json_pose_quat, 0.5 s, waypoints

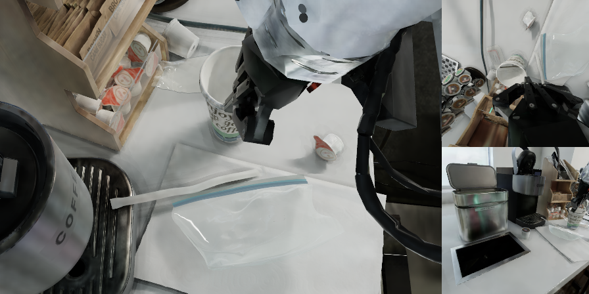R 541 -108 133, 29 -20 -94, 1 98 -21, 2. Camera 543 156 550, 2 -45 -89, -100 -7 1
{"arm": {"position": [0.541, -0.108, 0.133], "rotation": [0.146, -0.011, 0.984, -0.104], "gripper": 0.002}}

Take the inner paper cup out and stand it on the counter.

{"arm": {"position": [0.541, -0.108, 0.252], "rotation": [0.146, -0.014, 0.984, -0.103]}}
